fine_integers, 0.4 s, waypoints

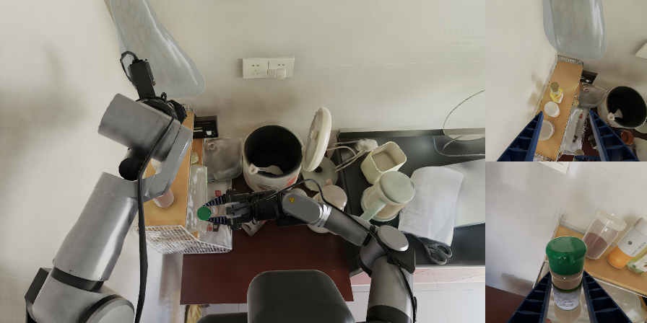R 384 163 413, -1 96 -28, 92 12 38, 36. L 505 238 756, 67 23 -70, 32 -95 0, 56. Camera 71 44 1332, 47 0 -88, -3 -100 -2
38403,16325,41264,-11428,-17513,-13065,3614,50452,23843,75563,-27548,-4538,-11485,5650

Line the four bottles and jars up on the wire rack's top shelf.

38425,27396,44846,-13563,-12788,-12455,0,50465,23812,75572,-27558,-4568,-11363,5816
